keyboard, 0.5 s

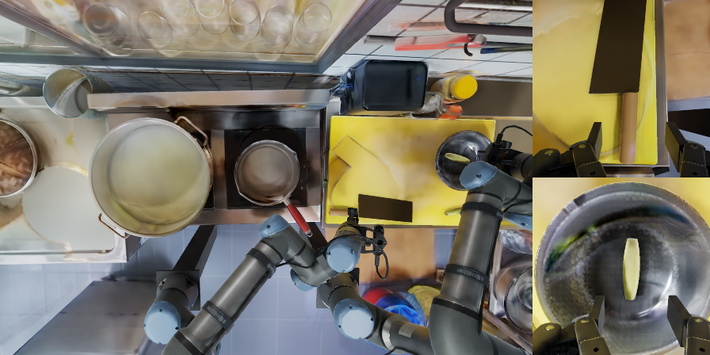R 729 1028 -91, 0 100 0, 25 0 97, 55. L 319 1014 -291, 38 93 1, -1 1 -100, 57. Camera 1173, 3 99 -14, 100 -3 0

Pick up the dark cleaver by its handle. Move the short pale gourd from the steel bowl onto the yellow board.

R> a1 r1 x1 L> d18 f26 s2 e3
